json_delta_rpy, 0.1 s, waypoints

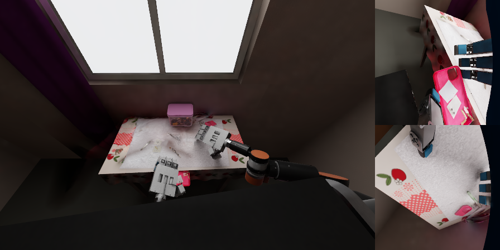R 503 -221 35, 10 -49 -86, -98 -18 -1, 141, tips -103 -34 149, -165 -201 126, -134 -218 126, -104 -235 124. L 362 64 16, 14 37 -92, 95 21 23, 63, tips -101 51 143, -115 141 143, -85 152 141, -46 146 129. Base. Head -8 49. Camera 128 -9 707, 65 -9 -75, -14 -99 0

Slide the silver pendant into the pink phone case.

{"right": {"position": {"x": 0.6, "y": -3.2, "z": -1.0}, "rotation": {"roll": 0.1, "pitch": 0.3, "yaw": -0.2}, "grip": 1.00, "thumb": {"thumb_x": -0.2, "thumb_y": -0.3, "thumb_z": -0.1}, "index": {"index_x": -0.7, "index_y": -0.8, "index_z": -0.7}, "middle": {"middle_x": 0.4, "middle_y": 0.5, "middle_z": 0.4}, "ring": {"ring_x": 0.4, "ring_y": 0.6, "ring_z": 0.4}}, "left": {"position": {"x": 0.1, "y": 0.0, "z": 0.5}, "grip": 0.41, "thumb": {"thumb_x": 0.7, "thumb_y": 0.2, "thumb_z": -0.1}, "index": {"index_x": -0.3, "index_y": 0.4, "index_z": 0.0}, "middle": {"middle_x": -0.7, "middle_y": 1.2, "middle_z": 0.2}, "ring": {"ring_x": 0.5, "ring_y": -0.9, "ring_z": -0.5}}, "base": {"forward": 0.0, "left": -0.1, "turn_left": 0.1}, "head": {"pan": 0.2, "tilt": 0.0}}
